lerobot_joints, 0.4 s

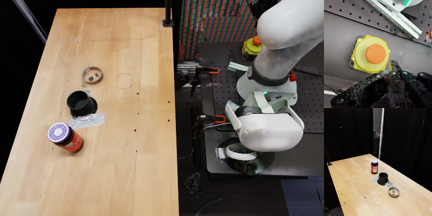R joints -61 -21 -36 -164 -10 122 -16, -7 -236 134, 7 40 -92, 93 31 20, 0. Camera 326 463 725, 4 -45 -89, -100 -7 -1
{"j1.pos": -60.7, "j2.pos": -21.3, "j3.pos": -36.3, "j4.pos": -164.0, "j5.pos": -10.0, "j6.pos": 121.9, "j7.pos": -16.2, "grip.pos": 0}

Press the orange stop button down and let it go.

{"j1.pos": -61.1, "j2.pos": -19.4, "j3.pos": -36.8, "j4.pos": -160.8, "j5.pos": -11.3, "j6.pos": 119.8, "j7.pos": -16.6, "grip.pos": 0}
